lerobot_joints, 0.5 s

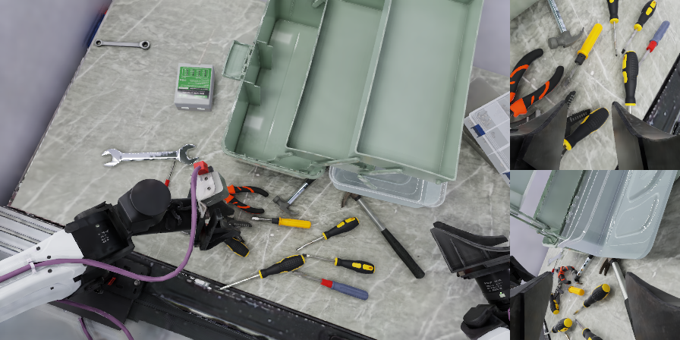R joints -38 98 23 60 -80 41, 301 -323 126, 74 67 -3, 36 -44 -82, 71. L joints -37 58 20 10 24 -16, 185 65 111, 40 -81 -43, -70 -57 43, 44. Camera 160 16 763, 20 6 -98, 33 -95 1
{"right_j1.pos": -37.9, "right_j2.pos": 97.6, "right_j3.pos": 22.6, "right_j4.pos": 60.3, "right_j5.pos": -79.9, "right_j6.pos": 41.1, "right_grip.pos": 80, "left_j1.pos": -37.2, "left_j2.pos": 57.6, "left_j3.pos": 19.7, "left_j4.pos": 9.6, "left_j5.pos": 23.6, "left_j6.pos": -16.0, "left_grip.pos": 49}

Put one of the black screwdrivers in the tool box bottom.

{"right_j1.pos": -37.6, "right_j2.pos": 94.2, "right_j3.pos": 32.9, "right_j4.pos": 6.8, "right_j5.pos": -83.8, "right_j6.pos": -8.3, "right_grip.pos": 74, "left_j1.pos": -65.1, "left_j2.pos": 66.0, "left_j3.pos": 20.1, "left_j4.pos": 13.8, "left_j5.pos": -9.5, "left_j6.pos": -17.9, "left_grip.pos": 50}
